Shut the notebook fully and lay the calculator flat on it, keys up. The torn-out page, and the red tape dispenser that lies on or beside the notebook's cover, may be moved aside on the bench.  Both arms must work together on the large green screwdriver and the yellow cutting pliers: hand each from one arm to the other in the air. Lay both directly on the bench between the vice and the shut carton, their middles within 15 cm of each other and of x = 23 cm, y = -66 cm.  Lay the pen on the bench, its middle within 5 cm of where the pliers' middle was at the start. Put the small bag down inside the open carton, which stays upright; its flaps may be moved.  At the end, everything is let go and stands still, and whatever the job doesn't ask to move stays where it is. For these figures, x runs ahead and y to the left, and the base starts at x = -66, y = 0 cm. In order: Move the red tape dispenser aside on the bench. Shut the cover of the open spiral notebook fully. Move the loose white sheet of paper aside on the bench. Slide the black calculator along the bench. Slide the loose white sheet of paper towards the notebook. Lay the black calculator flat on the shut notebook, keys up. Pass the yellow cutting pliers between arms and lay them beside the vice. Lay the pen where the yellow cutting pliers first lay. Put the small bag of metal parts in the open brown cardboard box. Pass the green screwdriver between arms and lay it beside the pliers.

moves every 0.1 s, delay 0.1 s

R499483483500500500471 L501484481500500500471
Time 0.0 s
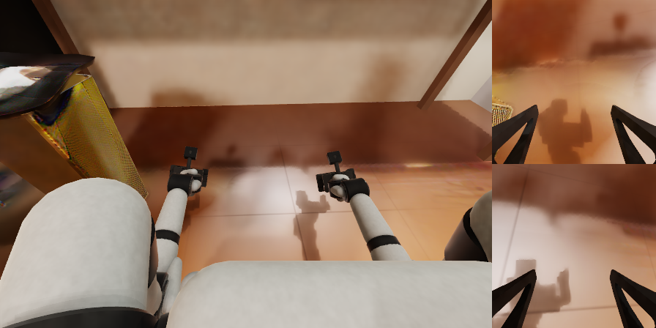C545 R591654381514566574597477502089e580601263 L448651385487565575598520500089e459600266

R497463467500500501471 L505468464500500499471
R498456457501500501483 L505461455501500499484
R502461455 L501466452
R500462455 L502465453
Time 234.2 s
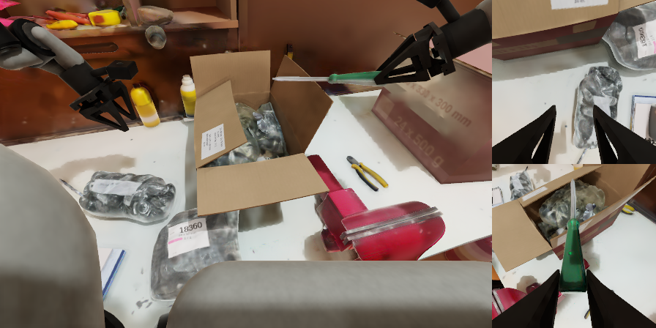C546 R565542352434568531544502590031e611502249 L428569352542591500500500400045e415509261

R529506501500505499490
R532511501501505499490
R541515501501507498490
R533511501500506498490
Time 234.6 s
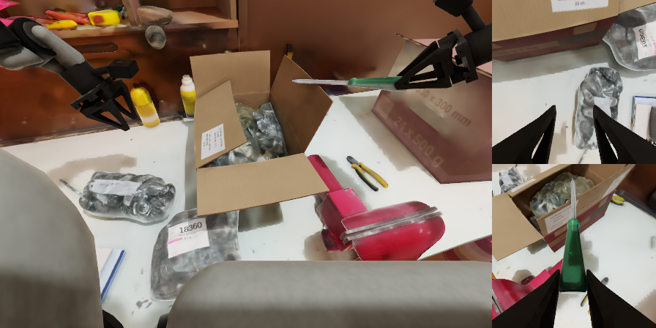C546 R577546352436568536550501587031e612502245 L429569352542591500500500400045e415509261

R526513501501504499490
R527517501502504499490
R534525500501507499490
R528519501500506498490
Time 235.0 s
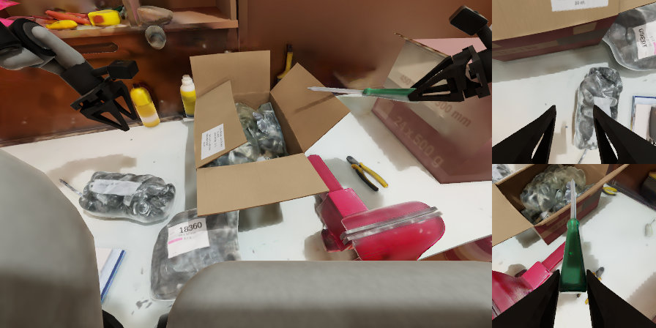C546 R586552351438568539554502584031e612502243 L429569352542591500500500400045e415509261

R523518502501505498490
R522521503503505499490
R527529502502507499490
R523524500500506499490
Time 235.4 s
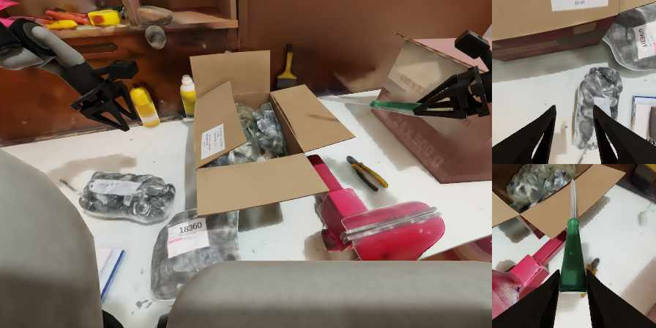C546 R594561351440567544560501580031e612503243 L429569352542591500500500400045e415509261

R519521502501505499490
R519522504503505499490
R523531502502506499490
R517526499500504499490
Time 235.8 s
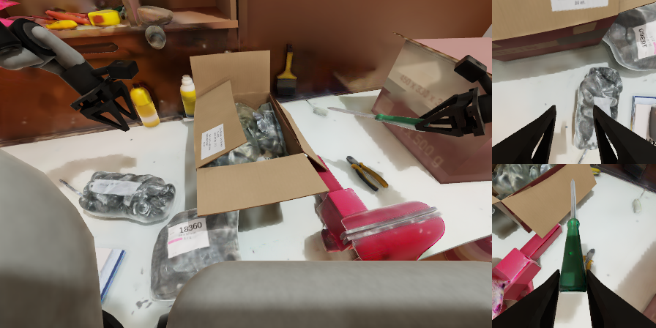C546 R601571351443567548565500576031e613505245 L429569352542591500500500400045e415509261

R516523501501504499490
R517523505503505499490
R521531503501506499490
R516527499499504500490
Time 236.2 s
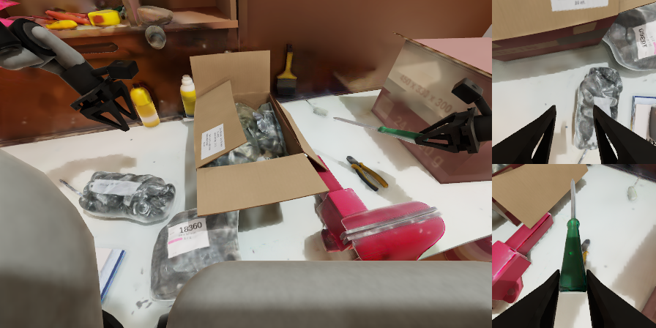C546 R607582351446566552569500572031e614508247 L429569352542591500500500400045e415509262

R514523502501504500490 Le504495502
R517524504503505499490 Le504495502
R520530503502506500490 L500496502
R514526500500504500490 L501496502
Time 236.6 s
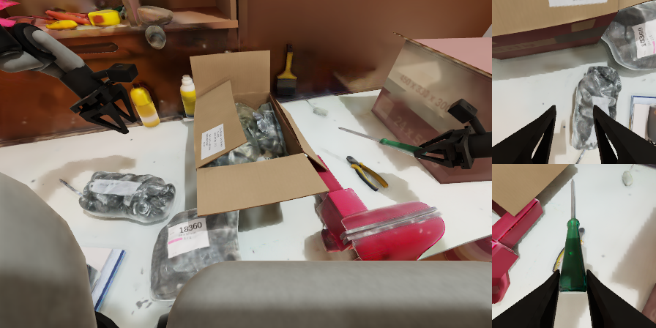C546 R613593351449566555573500568031e615513251 L428570351542591500501499400045e416508262

R514524501501504500490
R517524504502504500490
R522530503501506499490
R514523502501504499490
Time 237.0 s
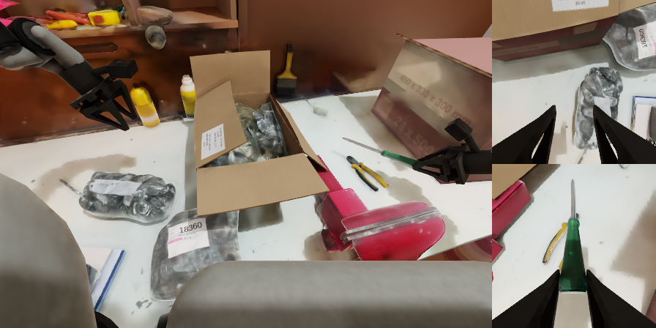C546 R619604349451566557576501564031e616518255 L429569352542591500500500400045e416508262

R511520504502504500490
R513520506503504500490
R516523505502505499490
R510520502501503500490
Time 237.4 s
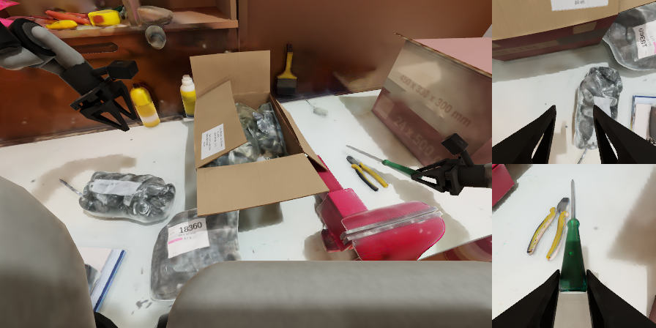C546 R624615349454566560580501561031e617525258 L428569352542591500500500400045e416508262

R505513505
R504508506
R504507505e503510501
R503508504e503509500
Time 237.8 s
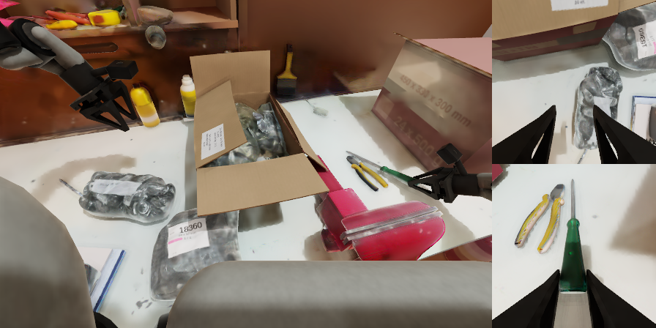C546 R625621350454564561581501559031e617530261 L428569352542591500500500400045e416508262

R502510498
R503510498
R503507500
R502507501
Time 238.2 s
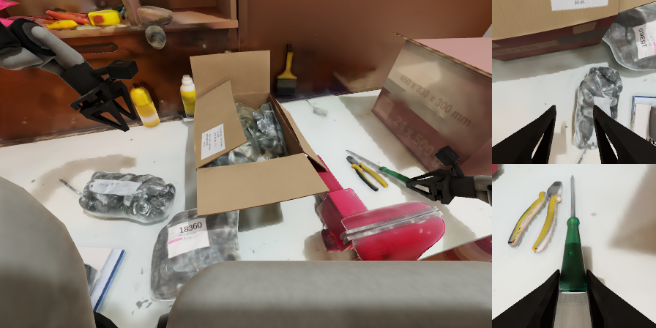C546 R625623350454564562581501559031e618533261 L428569352542591500500500400045e416508262

R502507501
R503506501
R503504500500500498526
R503503500500500498526
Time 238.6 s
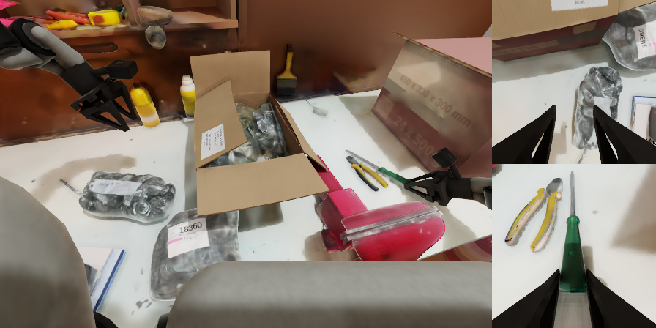C546 R625625350454564562581501559032e618534262 L428569352542591500500500400045e416508262

R503503500500501498523
R503501501500501498505
R503500501
R502500501
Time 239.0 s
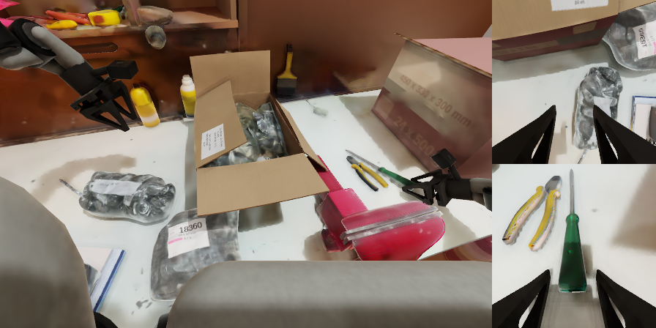C546 R625626350455564562581500559055e618534262 L428569352542591500500500400045e416508262

hold
hold
hold
hold
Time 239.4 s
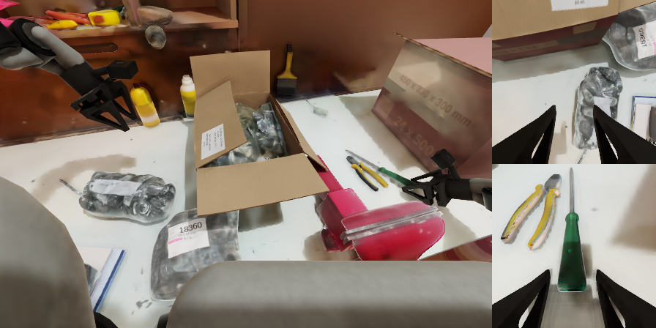C546 R625626350455565562581500559055e618533261 L428569352542591500500500400045e416508262

hold
R501479499
R501459499
R507442493
R514438486
R517443476
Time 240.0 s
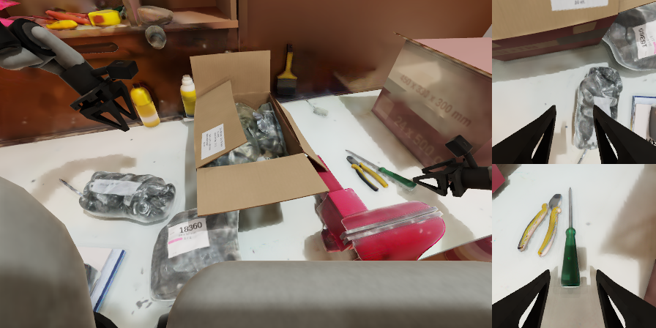C546 R627611349456565562581498559055e618524257 L428569352542591500500500400045e416508262

R517446474
R509467484
R502486495
R494501499
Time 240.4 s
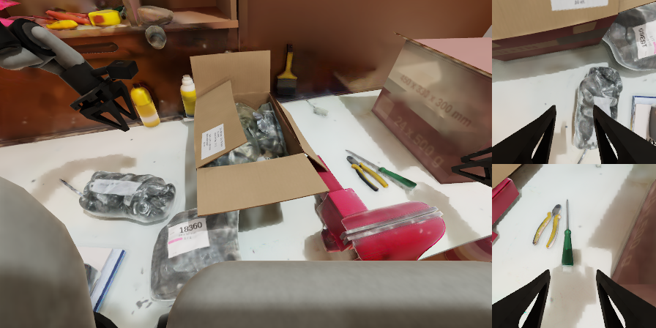C546 R635594342458566563582497558055e615512248 L429569352542591500500500400045e416508262

R492502499
R494501498
R496501498
hold
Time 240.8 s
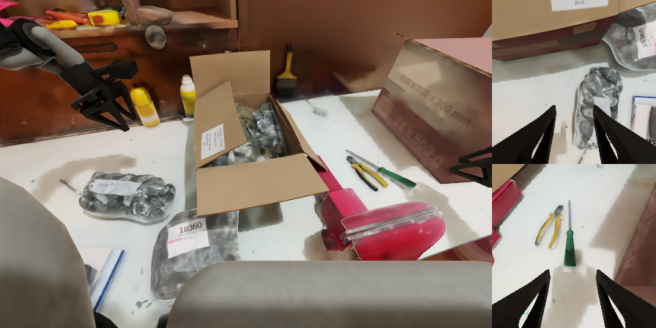C546 R633594341457565562581498558055e615512248 L428569352542591500500500400045e416508262

hold
hold
hold
hold
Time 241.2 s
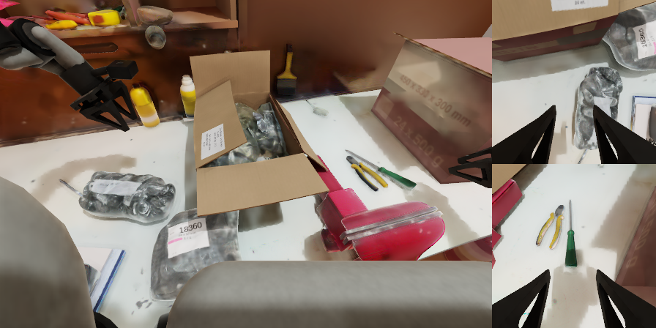C546 R633595341456565562581499558055e615512248 L428569352542591500500500400045e416508262

hold
hold
hold
hold
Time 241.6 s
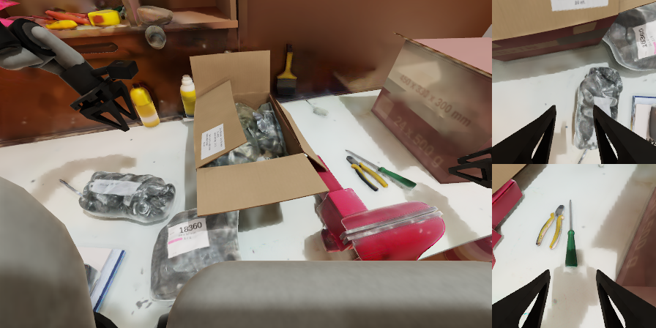C546 R633595341456565562581499558055e615512248 L428569352542591500500500400045e416508262

hold
hold
hold
hold
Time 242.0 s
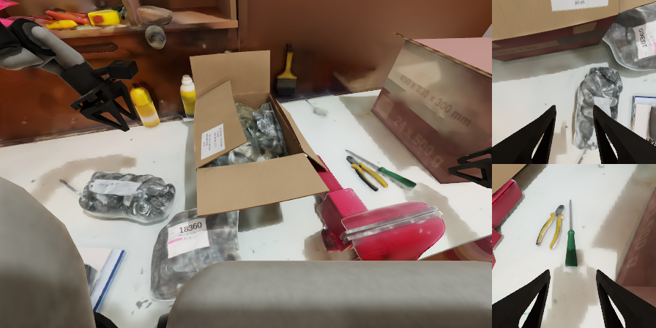C546 R633595341456565562581499558055e615512248 L428569352542591500500500400045e416508262

done
